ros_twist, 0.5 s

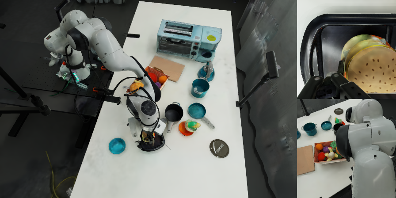R 567 -406 38, 0 4 -100, -42 91 3, 72. Camera 623 -842 1112, -8 54 -84, 99 15 1

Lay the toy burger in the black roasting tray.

twist: {linear: {x: 0.000, y: 0.001, z: -0.001}, angular: {x: 0.00, y: 0.00, z: 0.00}}
gripper: {position: 0.033}
